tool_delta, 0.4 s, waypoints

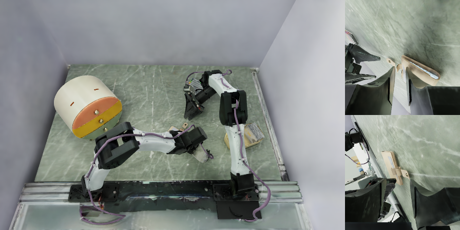R 112 903 545, -74 56 -37, 48 83 29, 45. L 106 915 438, 36 79 50, -48 61 -63, 20. Camera 948, 3 85 52, 100 -4 0

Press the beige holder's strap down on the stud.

R492513515502495503501 L496512507496500500500
